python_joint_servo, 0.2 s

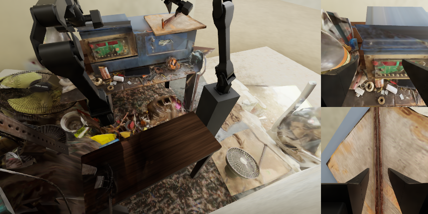R joints 25 113 133 -83 17 72, 416 -169 361, 50 -8 -86, -68 -65 -34, 35. L joints 0 70 73 -44 1 0, 354 308 357, 77 -1 -64, 0 -100 1, 86. Camera -417 186 592, 62 -20 -76, -32 -95 -1
right.servo_j([0.443, 1.976, 2.315, -1.457, 0.294, 1.254])
right.gripper.move(0.035)
left.servo_j([0.006, 1.221, 1.282, -0.761, 0.014, -0.007])
left.gripper.move(0.086)

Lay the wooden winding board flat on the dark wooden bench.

right.servo_j([0.447, 1.985, 2.314, -1.456, 0.306, 1.257])
right.gripper.move(0.037)
